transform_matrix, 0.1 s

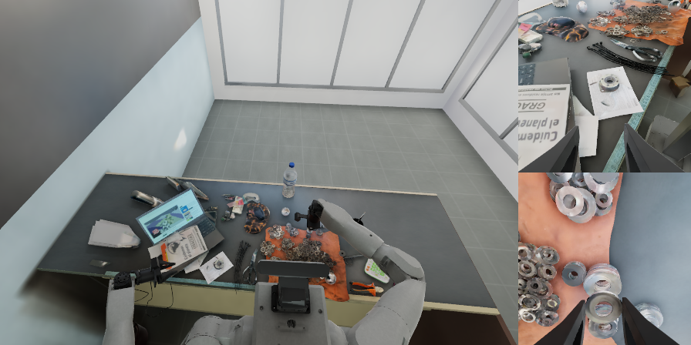R 611 -183 58, 1 5 -100, 100 -8 1, 29. L 311 497 146, 44 -81 -38, -88 -47 0, 38. Camera -67 67 1247, 67 4 -74, 5 -100 -1
right matrix: 0.079 0.997 0.009 0.611 0.996 -0.080 0.046 -0.183 0.046 0.005 -0.999 0.058; gripper: 0.029
left matrix: 0.176 -0.880 0.441 0.311 -0.334 -0.475 -0.814 0.497 0.926 -0.004 -0.378 0.146; gripper: 0.038

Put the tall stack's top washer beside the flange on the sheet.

right matrix: 0.078 0.997 0.010 0.611 0.996 -0.078 0.046 -0.181 0.046 0.007 -0.999 0.060; gripper: 0.027
left gripper: 0.039
